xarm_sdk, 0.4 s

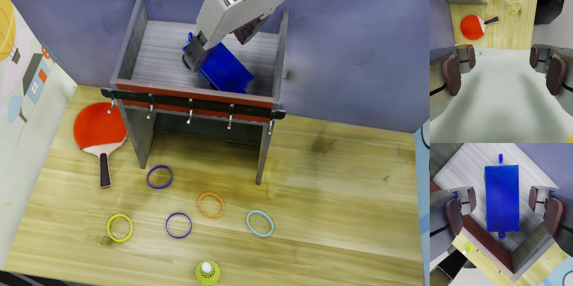R 616 25 412, 27 26 -93, 67 -74 -1, 101. L 427 433 514, -1 -3 -100, -100 0 1, 102. Camera 61 -51 1092, 45 7 -89, 15 -99 0
right.set_servo_cartesian([616.1, 25.0, 411.9, -179.3, -21.7, 42.0])
right.set_gripper_position(850)
left.set_servo_cartesian([426.9, 433.1, 514.2, 179.7, -1.5, -90.1])
left.set_gripper_position(850)

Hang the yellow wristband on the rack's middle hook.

right.set_servo_cartesian([616.1, 24.0, 415.0, -179.1, -21.8, 42.1])
right.set_gripper_position(849)
left.set_servo_cartesian([426.9, 433.1, 514.3, 179.7, -1.5, -90.1])
